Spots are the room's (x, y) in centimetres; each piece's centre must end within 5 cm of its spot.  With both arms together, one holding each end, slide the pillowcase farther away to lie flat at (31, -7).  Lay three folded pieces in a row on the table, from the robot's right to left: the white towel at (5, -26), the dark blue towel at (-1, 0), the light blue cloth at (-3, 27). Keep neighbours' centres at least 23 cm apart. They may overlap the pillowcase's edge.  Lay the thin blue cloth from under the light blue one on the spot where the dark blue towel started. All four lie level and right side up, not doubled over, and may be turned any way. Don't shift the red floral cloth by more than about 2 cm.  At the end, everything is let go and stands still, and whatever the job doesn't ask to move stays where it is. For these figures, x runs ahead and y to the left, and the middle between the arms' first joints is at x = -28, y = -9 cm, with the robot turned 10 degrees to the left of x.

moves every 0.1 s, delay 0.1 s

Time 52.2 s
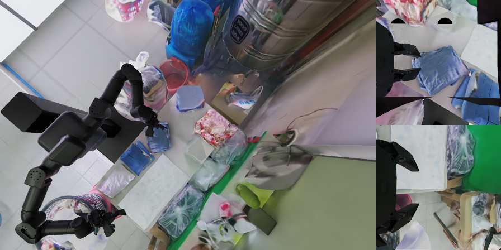C584 R379822102533586460432492427107e278746135 L451831281520597486404522516039e412744360

L543499541499472500500
L540502536499471500500
L540502533498470499500
L537503527498470498500
L537504525498469498500
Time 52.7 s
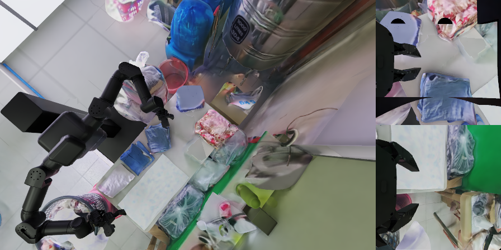C584 R379822102533586460432492427107e278746135 L471832298526596494409523466039e411745361

L535505521498469498500e516500490
L535506522499468498500e516496489
L534507523499468498500
L533508523499468498500
L531509523499468499500
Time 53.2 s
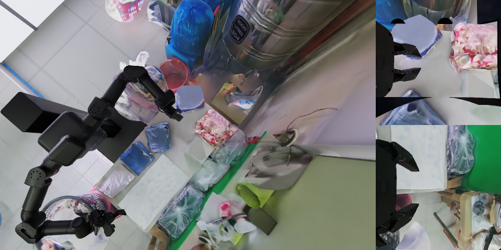C584 R379822102533586460432492427107e278746135 L489835308530595507443524422039e418746357

L531509522499468499500
L531509523499468498500
L531509523498469498500
L529509522499470499500
L529508521499470499500
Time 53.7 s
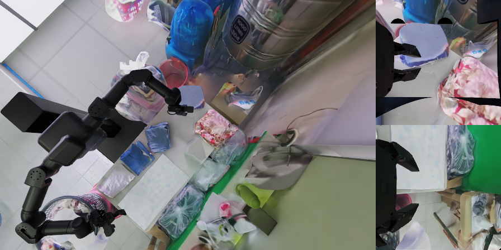C584 R379822102533586460432492427107e278746135 L505838318526595520495522403039e424748351

L521506514499479499500
L513504511500486499500
L505503505500494500500
hold
hold
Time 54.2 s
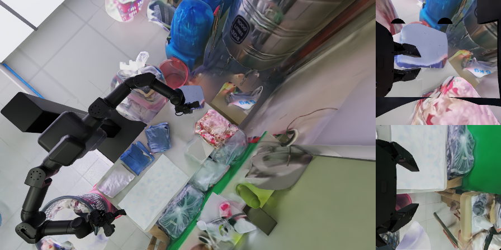C584 R379822102533586460432492427107e278746135 L513840324521594525523521405039e429749345

hold
hold
L500510497500498501500
L501520496500497501500
L500525496500497501500
L499524499500497501500
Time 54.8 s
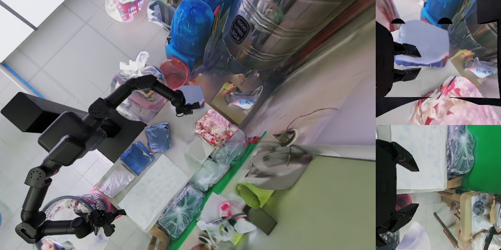C584 R379822102533586460432492427107e278746135 L514844322520595526524521405039e430749343

L499518500
L499514501
L500509501
L499507500
L499506500
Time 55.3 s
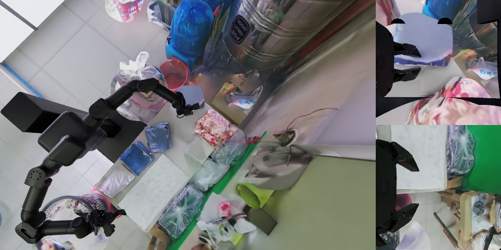C584 R379822102533586460432492427107e278746135 L513853322519595526526521406039e433751340

L499506500
L499504500
L498503501
L498503501
L498502501
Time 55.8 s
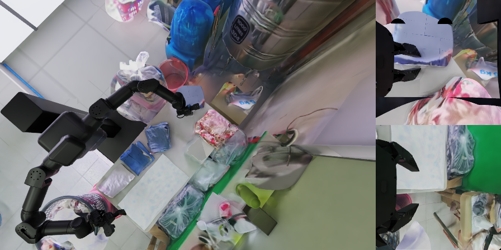C584 R379822102533586460432492427107e278746135 L514854322519595526527520406041e433752340

L498502501
L498502501
L498502501
L498502501
L498502501500500500483
L498501501500500500483
L498501500500500500462
L499502497500501500469
L498502495499501501479
